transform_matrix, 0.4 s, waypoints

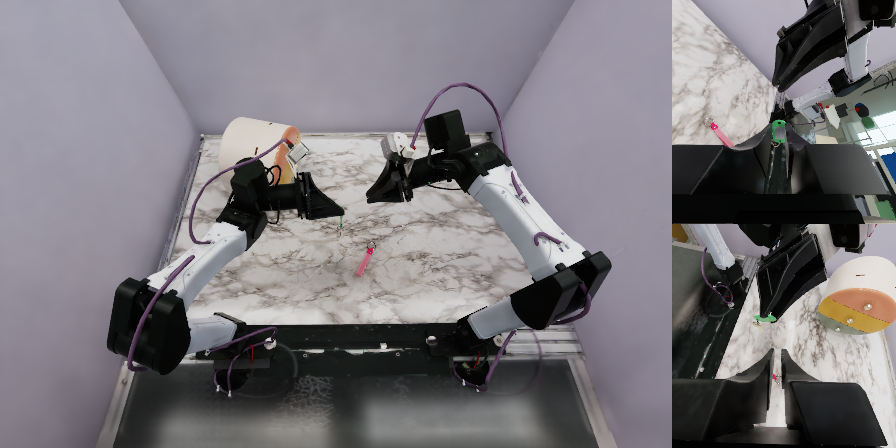R 268 -41 310, -10 94 -31, 99 14 10, 12. L 247 36 291, 11 -99 -2, -63 -9 78, 20. Camera -113 44 852, 49 -1 -87, -1 -100 0
right matrix: -0.138 0.985 -0.104 0.268 0.296 0.141 0.945 -0.041 0.945 0.099 -0.311 0.310; gripper: 0.012
left matrix: 0.772 -0.625 0.114 0.247 0.075 -0.089 -0.993 0.036 0.631 0.775 -0.021 0.291; gripper: 0.020

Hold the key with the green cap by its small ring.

right matrix: -0.051 0.977 -0.208 0.238 0.321 0.213 0.923 -0.032 0.946 -0.020 -0.324 0.308
left matrix: 0.469 -0.861 0.198 0.245 0.079 -0.182 -0.980 0.034 0.880 0.475 -0.017 0.324; gripper: 0.008
